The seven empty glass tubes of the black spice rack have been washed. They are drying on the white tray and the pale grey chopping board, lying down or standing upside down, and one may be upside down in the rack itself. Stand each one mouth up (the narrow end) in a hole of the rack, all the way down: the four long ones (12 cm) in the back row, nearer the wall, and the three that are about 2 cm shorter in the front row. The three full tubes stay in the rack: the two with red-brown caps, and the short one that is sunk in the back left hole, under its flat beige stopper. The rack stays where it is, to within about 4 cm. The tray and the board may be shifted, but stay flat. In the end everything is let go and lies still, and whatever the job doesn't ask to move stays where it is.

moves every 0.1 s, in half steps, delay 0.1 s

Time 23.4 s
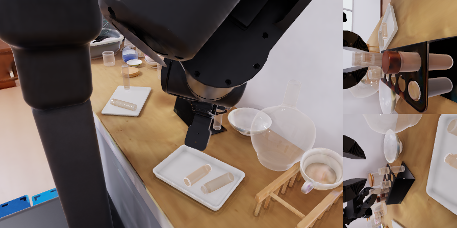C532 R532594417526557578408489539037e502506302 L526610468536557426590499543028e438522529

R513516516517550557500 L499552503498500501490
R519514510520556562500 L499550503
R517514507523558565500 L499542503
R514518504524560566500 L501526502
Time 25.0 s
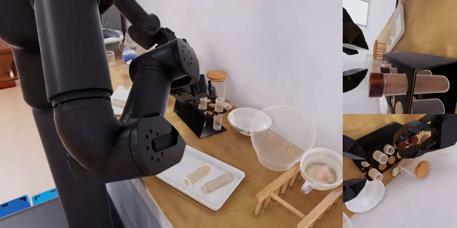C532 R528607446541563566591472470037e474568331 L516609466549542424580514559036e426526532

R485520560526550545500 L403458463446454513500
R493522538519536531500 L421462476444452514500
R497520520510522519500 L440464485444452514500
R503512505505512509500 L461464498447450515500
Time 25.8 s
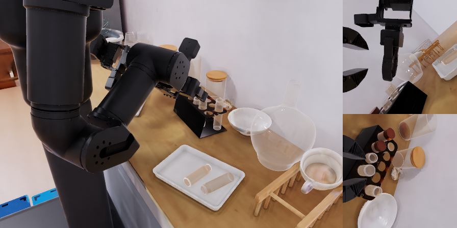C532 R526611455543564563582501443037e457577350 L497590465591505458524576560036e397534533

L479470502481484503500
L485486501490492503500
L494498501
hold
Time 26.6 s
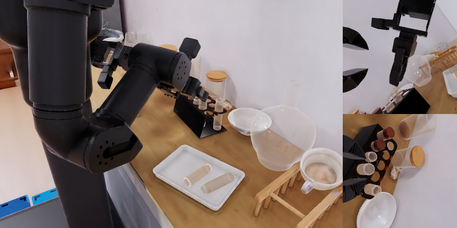C532 R526611455543564564582501443037e458577349 L495586465594503465518582555036e392534533

hold
R506504506 L494496510500500500513
R508510511 L487490518500500500513
R517522523 L498494508502500499510
R522530532e536502517 L511498494
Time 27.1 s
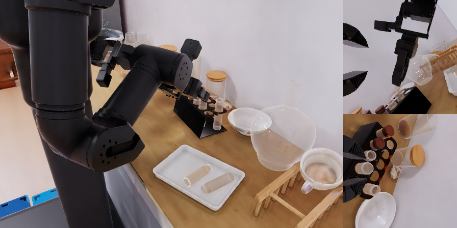C532 R528613457543564563582500443037e460577350 L493586468594504466517582555047e391532533

R520536528e538500511 L509498491
R517540518 L504498498
R505530509
R501518502
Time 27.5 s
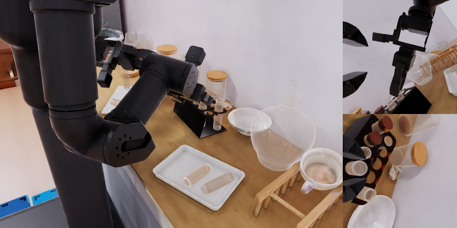C532 R531620461543564563582501443037e465577352 L494586467594504466517581555049e392533533

R499506503498498501478e519498492 L502496499
R498502501498498501478e522496490 L502496499
R504500500499500498484
R500502500499500498488
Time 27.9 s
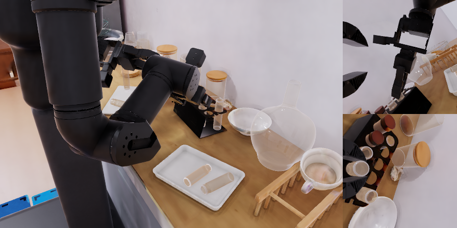C532 R531621462543564563583501444028e468577351 L494586467594504465517581556049e392533533

R500500500500500500488
R502500499500500500488e509498495
R502494499e512498493
R502488499
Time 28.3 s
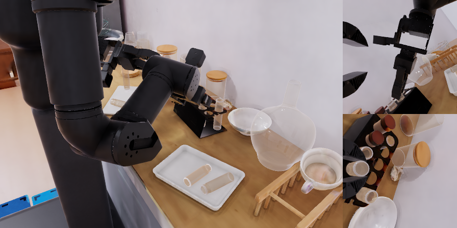C532 R531621462543565563583501444028e468577351 L494586467594503465518581556049e392533533

R500476500
R501466502
R503452501
R504442503e519498506
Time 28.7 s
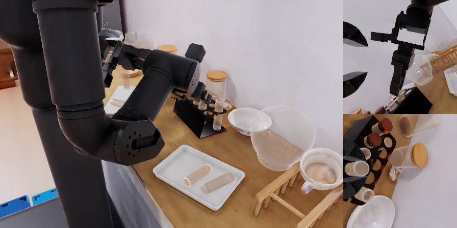C532 R531616461542565563583500444028e469577351 L494585467594503465518581556049e392533533

R504438503e522498507
R505440502
R504448503
R504454503
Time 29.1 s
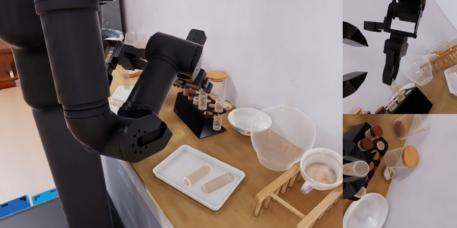C532 R531605461542565563583500444028e473577354 L494585467594503465518581556049e392533533

R504466503
R502476504e523496497
R503482496508502507490e517494482
R510486485514504513490
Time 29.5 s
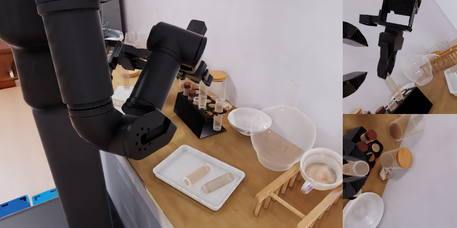C532 R530600462542564564583502444028e473577354 L494585467594503465518581556049e392533533

R512488459530508530490
R514488442542512541490
R523498424545516546490e448486424
R517500425548516551490e450484432
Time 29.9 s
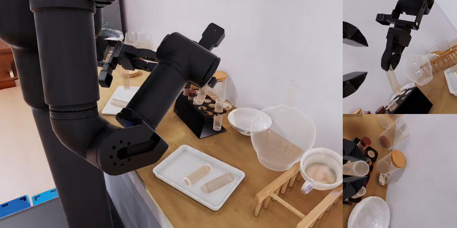C532 R532596454529552580573542447028e466575345 L494585467594503465518581556049e392533533

R514508429546516552490
R507506442548516551490
R496506459549516553490
R488506470550516555490e458492486
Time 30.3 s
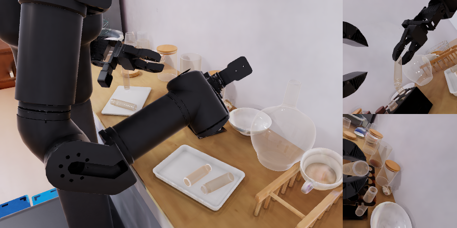C532 R532596444521532592548578461028e457574338 L494585467594503465518581556049e392533533

R475506488552516554490e462492489
R465514498549514553490
R449510516551512557490
R447506524550512555490e454498520
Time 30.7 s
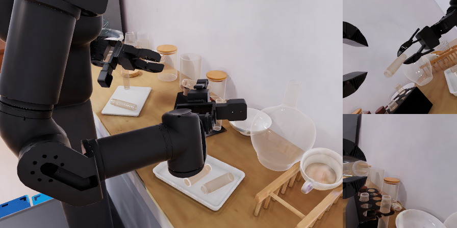C532 R526596442524504597510599494028e447573338 L494585467594503465518581556049e392533533

R442506527548512551490e458494511
R436510525544510549490
R451506515531506533490
R471504502517504518490
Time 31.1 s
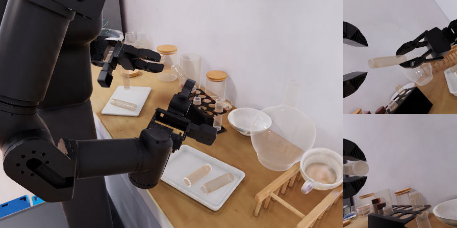C532 R515596447534481592477593528028e439572343 L494585467594503465518581556049e392533533

R491500496507502510490e506494477
R494500501e512496475
R496500502
hold
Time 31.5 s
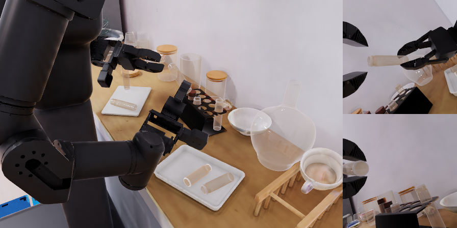C532 R513596447537479591472590533028e438572341 L494585467594503465518581556049e392533533

hold
hold
hold
hold
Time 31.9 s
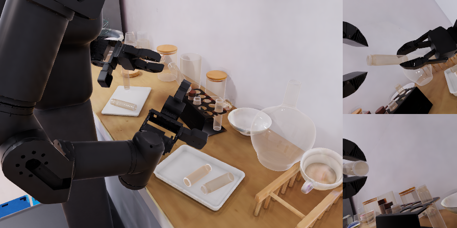C532 R513596447537478590471590533028e438572341 L494585467594503465518581556049e392533533

hold
L514504492498502501500
L527506488
L545504483498504501500
Re525494466 L557508479
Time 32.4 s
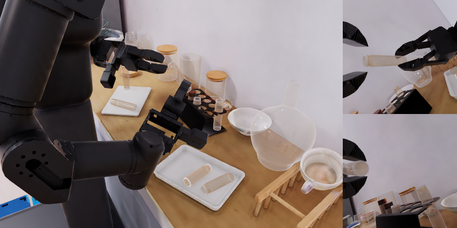C532 R513596447537479590471590533028e438571341 L498586465593503464518582554049e395534533

Re532494458 L544504485
R492502502 L524502494
L508506502500500500466
R503502496e525494471 L503502501500500500466
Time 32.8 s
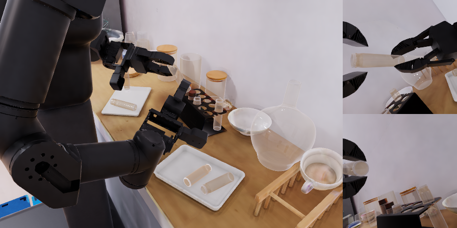C532 R512596447536478591471590533028e442571336 L506586462593502463519582554041e402537532

Re531492465 L501504502499500503474
L500502500498500501488
L500500500500500500488
L500500500500500500488
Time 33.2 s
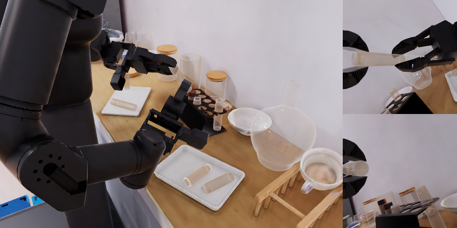C532 R513596447537478590472590533028e444570334 L506587462593503463519582553028e402537532

R500502500500500500523
R500502500500500500523
R505510479500500500518e523490472
R513518457500502500507e528486463
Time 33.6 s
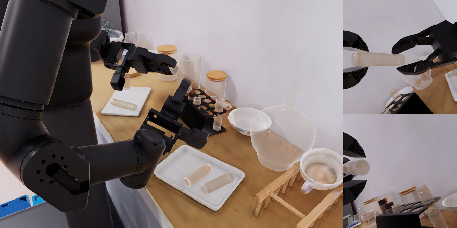C532 R513596446537478590471590533046e445570333 L506587462593503463519582553028e402537532

R513526448 L494496510
R511524449 L488490520
R517524452492498493495 L488490529
R520522457486496487495 L487490527
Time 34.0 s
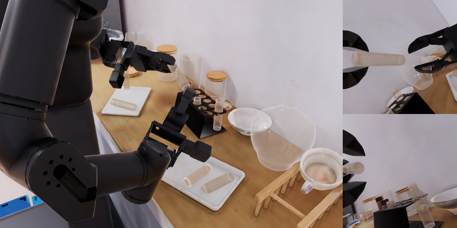C532 R515601436536479591473591531049e451566325 L504585465593503462519583553028e399534533

R529518448470492470500 L502490529509500504490
R532518437457486457500 L516492530517502507490
R534506436452482449500 L550492543529504512490
R526498447450480445500 L578498556541504517490
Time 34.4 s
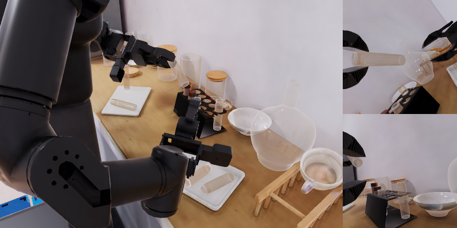C532 R521605424522498597499600502045e458559315 L507586471591515461514577562028e399527536

R520492457450480445500e524446448 L600494564551504515490
R516488462452478444500e521446455 L608502562556506520490
R513484466454476443500 L594504547559508521490
R512484468453474441500 L579506537561508521490
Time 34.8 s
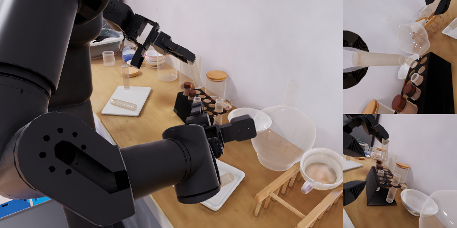C532 R524605416512528595542586469045e465548304 L526588482585543469507548587028e410518538

R508484473455470442500 L551518518560508522490
R507484476457466441500 L533520507560508522490
R506486477459462440500 L512530496552508520490
R502488478462458441500 L505530493540506515490
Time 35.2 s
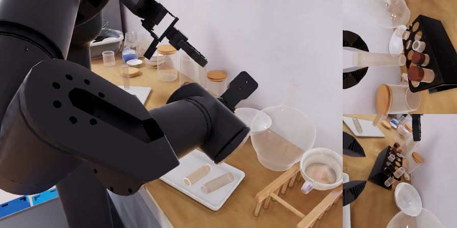C532 R527603409508555583581545462045e474534298 L533594484574566488507510599028e427510536

R500496479464450442500 L497526499524502510490
R499500480465444444500 L500514500509502504490
R496504484468438449500 L501506506
R493510488471432454500 L500502504
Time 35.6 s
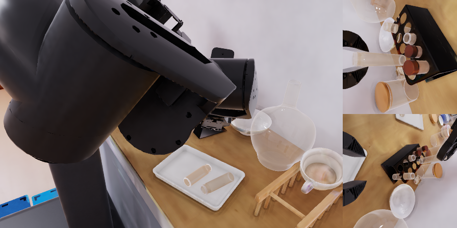C532 R528603405505573569600499494045e486521297 L533597483571570494509500600028e434508533

R495518487476428459500 L500500504
R494524485477426465500e569454527
R496532484479424473500
R493534488480422479500
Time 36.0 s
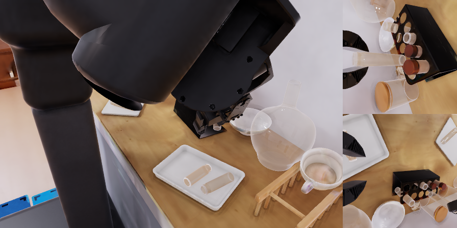C532 R527607403492583555583475550045e502510304 L533597483571570494509500600028e434508533

R498540483479422482500
R495542482480422488500
R499544485482422492500
R501542488481422494500
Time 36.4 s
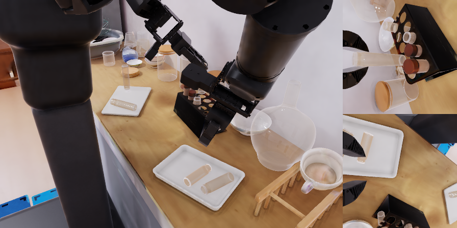C532 R526615400475591533538478590045e522499324 L533597483571570494509499600028e434508533

R500544491481424499500
R498544492482424501500
R499546494482424501500
R498544496481426503500
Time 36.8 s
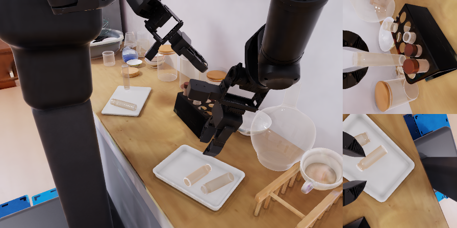C532 R525624398465594502481491598045e533500352 L533597483571570494509499600028e434508533

R499542498482430505500
R500540500482434505500
R498530501488452504500
R497522504493470504500e490536549
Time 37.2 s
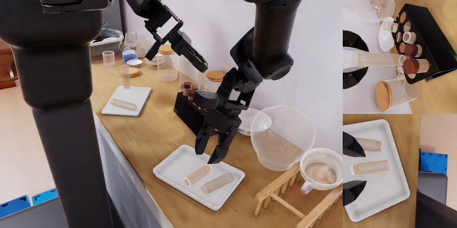C532 R524631398467591476439500579045e534508374 L533597483571571494509499600028e434508533

R501510497495486503500
R497504504
hold
hold
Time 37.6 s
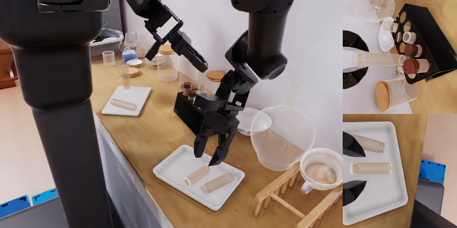C532 R525633397468590472435501576045e533512379 L533597483571571494509499600028e434508533

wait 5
L501504497
L503508496
L502510495
L502512495
L500512496
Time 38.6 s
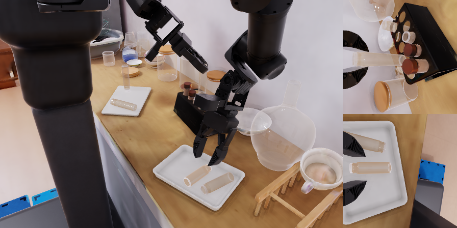C532 R524633398468590472435501576045e533512379 L533599483571571494509499600028e434509533

L500512496
L500512496
L500510496
L498510496
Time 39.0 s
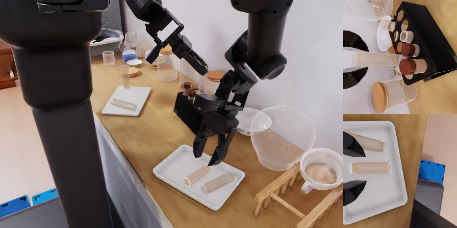C532 R524633398468590472435501576045e533512379 L534600483571571495508499600028e435510533

L500510496
L498516496
L499522498
L497516499
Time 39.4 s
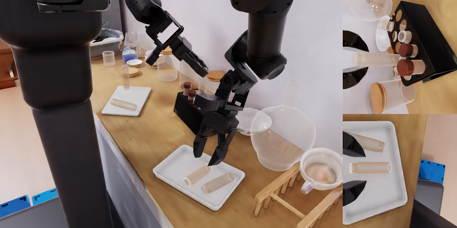C532 R524633398468590472435501576045e533512379 L534603483571570494509499600028e436511532

L499506498
L499502498
hold
L499502498
L499502498
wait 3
R503506501 L499510498
R505512502 L499516498
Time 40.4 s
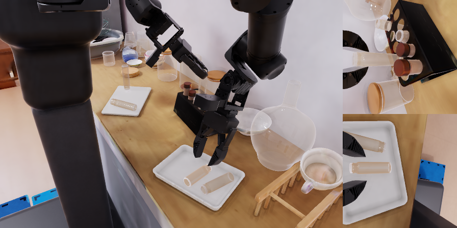C532 R525633398468590471435501576045e533513380 L534604483571570494509499600028e436512532

R506526503 L499530498
R509538504502500499500 L499542498
R505538502 L497554499
R503534501 L500560500
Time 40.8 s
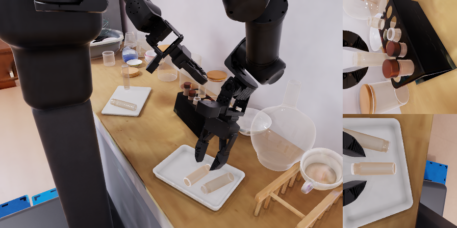C532 R526640398468591472434500575045e532518382 L534612483571570494509499600028e438516531

R501522502 L500548500
R500512500 L498534501
R500506500500500500470e501510488 L500518500
R500502500500500500470e501510488 L500510500
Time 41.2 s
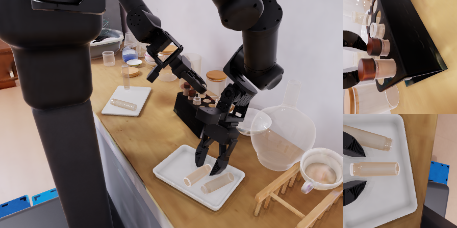C532 R526643398469591472434501575038e531521383 L533620483571571494509499600028e439520529

R500502500502502499478 L502504499500500500514
R502500499500502500489 L502500499500500500510
R502500499500502500489 L499500498500500500507
R502500499500500500489
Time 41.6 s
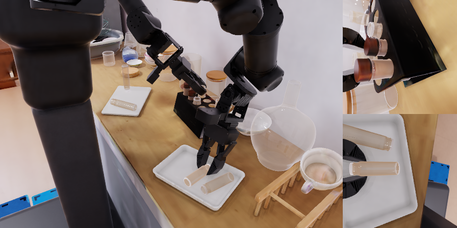C532 R526643398468591472435501576028e531521381 L534620483571571494509499600036e439520529

R509484509504498498490 L500478500
R520466516508498494490 L500456500
R533436544521496484490 L496444505497496499513
R535414565532490478490 L489444506495492498514
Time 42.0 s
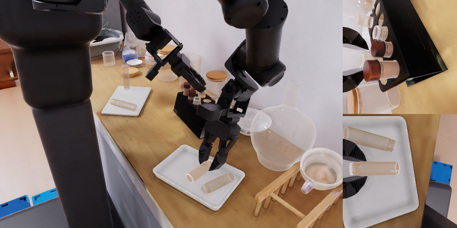C532 R529638401472593476433500575028e532517378 L533615483570571494508500600038e437518530

R525404589544486472490 L462428518483478498510
R514408597551484468490e505430395 L439406530472466499500
R500416598553484467490 L419408548459452499500
R497422599553484467490 L409416555450442495500
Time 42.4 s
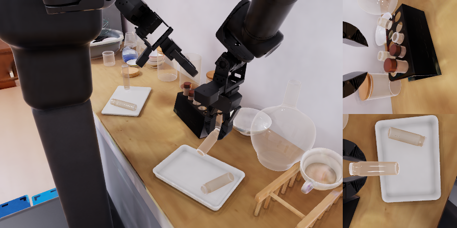C532 R535619421499599511424492565028e535501358 L520598489571570498483520596049e417513536

R490430596553482467490 L396440568443434495500
R489438594553482467490 L392456569439430492500
R484448588551484468490 L394474568438428490500
R482456585551486468490 L395486563437428488500
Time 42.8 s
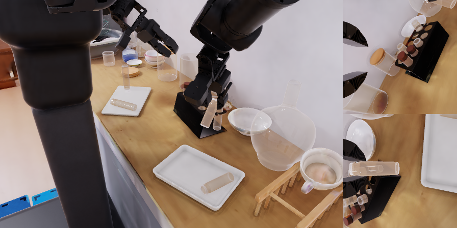C532 R535606439518587545415491552028e533501346 L502589503574567504447554565049e387512537

R482468580549484469490 L400496558438428486500
R482478576549484469490 L407500555441428484500
R484500559542488473490 L414508546443428483500
R484522547537490476490 L421510543445428477500
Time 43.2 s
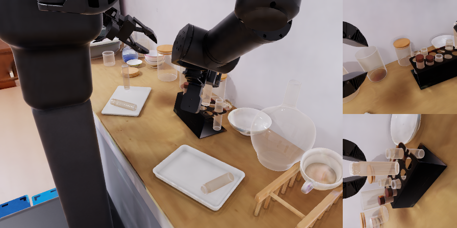C532 R532598459530553579407497537028e532512344 L479588517577562518439579492049e360511525

R492528523522494486490 L429512536448428476500
R497530499505498497490 L434514533450426475500
R504512500 L445514525453428471500
R501504502 L451516522455428467500
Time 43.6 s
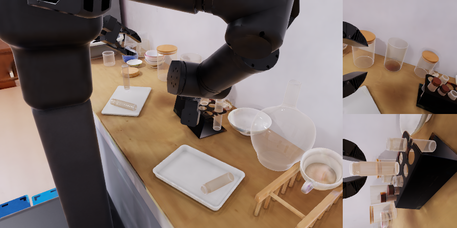C532 R531602462531543585406500535028e531521347 L464592524573558537475573436049e348517512

L457518516457426466500
L458522516458426468500
L466524509461428466500
L467528506463426465500
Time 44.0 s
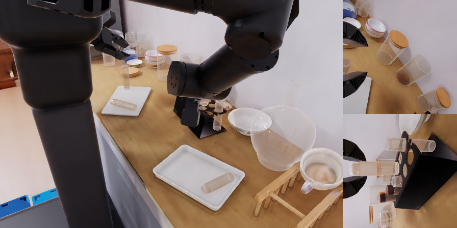C532 R531602462531543585406500534028e531521348 L455597527562556555524553418049e340530494

L471532502463424465500
L476534502465424464500
L484536504468428465500
L485540506470430469500
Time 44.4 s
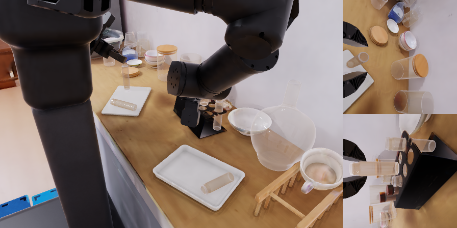C532 R531602462531543585406500534028e531521348 L447605527538560570580516442049e344549465

L495532507479452477500
L504522507488472486500e522524499
L501510506496486493500e503508523
L505502502
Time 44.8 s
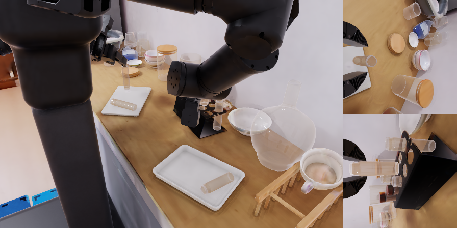C532 R531602462531543585406500534028e531521348 L446610529527564572593501464049e350557455

hold
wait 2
R496504500
R491508500
R490510499
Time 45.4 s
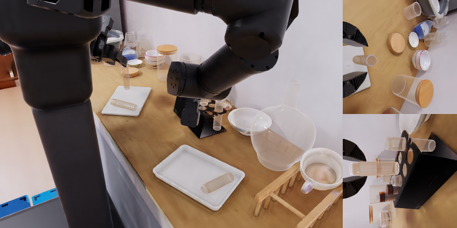C532 R530602462531543585406500534028e531521348 L447610528528564572593501463049e350557456

R493510499
R497512499
R499512498
R499510498
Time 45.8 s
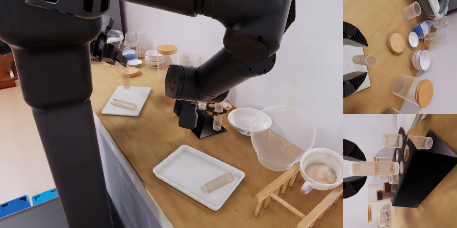C532 R529604463531543585406500534028e531523349 L447610528528564572593501463049e350557456

R499510498
R499510498
R499512498
R499514498
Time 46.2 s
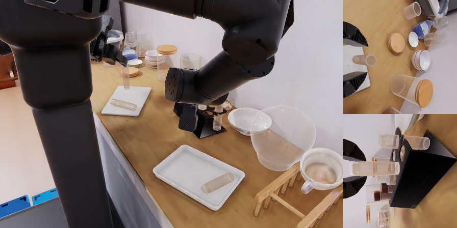C532 R530606462531543585406500534028e531524349 L447610528528564572593501463049e350557456

R497520499
R496516497
R497506499
hold
